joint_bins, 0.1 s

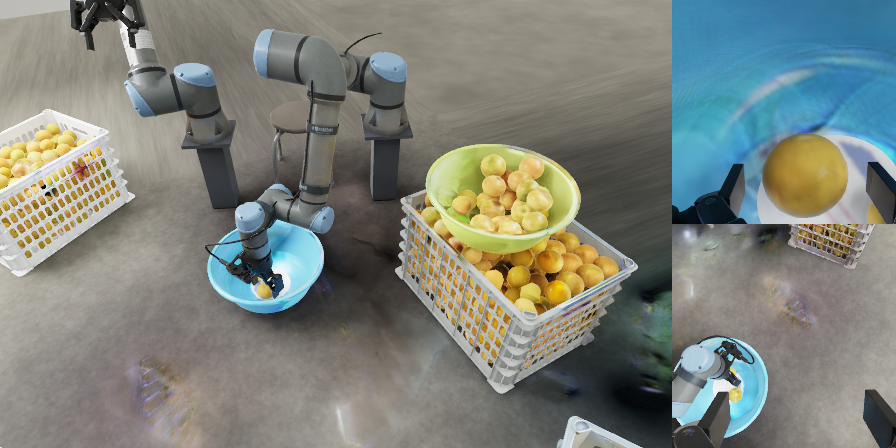R joints -72 -53 -111 -77 82 16, 371 -363 740, 51 2 -86, 0 -100 -2, 88. L joints -119 -153 -95 -22 90 10, 482 -111 35, 0 0 -100, -63 -78 0, 81. Camera 1393 104 1114, -74 1 -67, 4 100 -3

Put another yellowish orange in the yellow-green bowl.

128 128 128 128 128 128 255 128 128 128 128 128 128 234
